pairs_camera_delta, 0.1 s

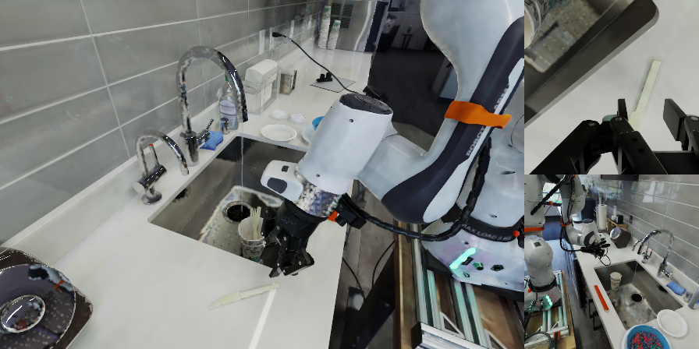R 16 177 507, -37 80 48, 44 60 -67, 40. Camera 685, 6 -80 -60

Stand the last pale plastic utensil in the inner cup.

position x=+5 y=+19 z=+2 rotation rx=-5.1 ry=+2.7 rz=+5.3 grip=-1
